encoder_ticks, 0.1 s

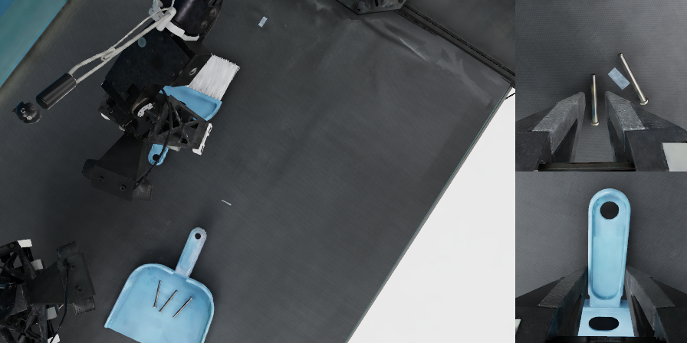R joints -13 28 5 2 58 -28, 98 -30 25, 0 1 -100, 97 24 0, 24. L joints 29 -7 57 -2 39 67, 101 274 15, -1 -2 -100, -81 59 0, 13. Camera -104 6 713, 6 -9 -99, -82 -57 0
1904,2364,2099,2067,2704,1733,24,2383,1973,2700,2023,2490,2811,13

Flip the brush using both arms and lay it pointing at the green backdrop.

1903,2344,2094,2066,2716,1734,0,2383,1973,2700,2023,2490,2811,14
